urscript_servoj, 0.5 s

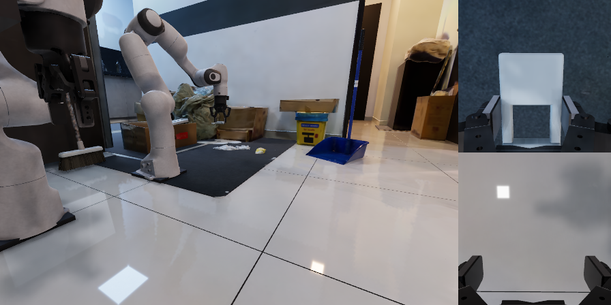R joints 1 -41 1 -153 0 112 46, 330 -242 315, 0 0 -100, -100 0 0, 85. L joints 33 -22 50 -143 21 126 -91, 46 686 236, -1 -1 -100, 92 40 -2, 47. Camera 740 -413 347, -48 84 -24, 87 50 0
servoj([0.0175, -0.7151, 0.0097, -2.6713, 0.0085, 1.9579, 0.7991]) # right
rq_move(0) # right
servoj([0.5789, -0.3762, 0.8655, -2.4884, 0.3705, 2.1930, -1.5864]) # left
rq_move(115) # left

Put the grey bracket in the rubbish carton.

servoj([0.7475, -0.4995, 0.8892, -2.5090, 0.4520, 2.1266, -1.5547]) # left
rq_move(235) # left
